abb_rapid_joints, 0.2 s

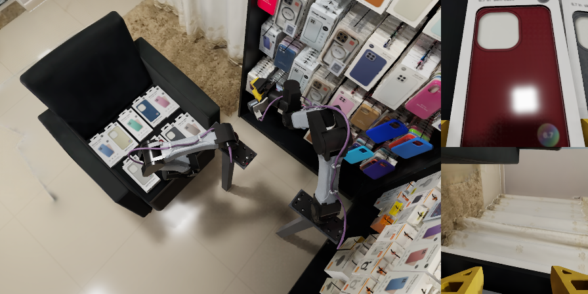R joints 55 125 60 45 -33 -102, 227 277 375, -1 96 -28, -1 28 96, 45. L joints 147 180 49 67 42 47, -146 438 22, 11 73 -67, 99 -4 11, 85. Camera -346 -40 1473, 26 22 -94, 65 -76 0
T_ROB_R: MoveAbsJ [55.0,124.7,60.0,44.6,-33.4,-101.9], vmax, fine, tool0;
T_ROB_R: g_MoveTo 44.7;
T_ROB_L: MoveAbsJ [147.0,180.4,48.6,66.8,42.1,46.7], vmax, fine, tool0;
T_ROB_L: g_MoveTo 84.6;

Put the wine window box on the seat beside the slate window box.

T_ROB_R: g_MoveTo 45.5;
T_ROB_L: MoveAbsJ [146.0,180.1,48.8,67.9,41.5,47.2], vmax, fine, tool0;
T_ROB_L: g_MoveTo 74.5;
